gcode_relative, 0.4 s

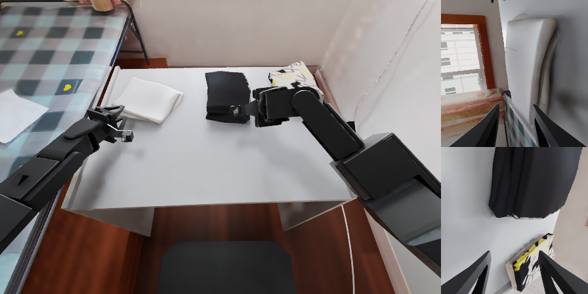R 629 -96 105, 62 5 -78, 77 12 62, 57. L 636 349 75, 89 -32 -34, -31 12 -94, 39. Base. Camera 219 27 572, 50 0 -86, 0 -100 0

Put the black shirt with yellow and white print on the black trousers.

T1 G91 G1 X11.7 Y-53.7 Z5.5 A0.5 B-0.2 C4.0 S58.0
T2 G91 G1 X0.0 Y0.0 Z0.0 A0.0 B0.0 C0.0 S39.7
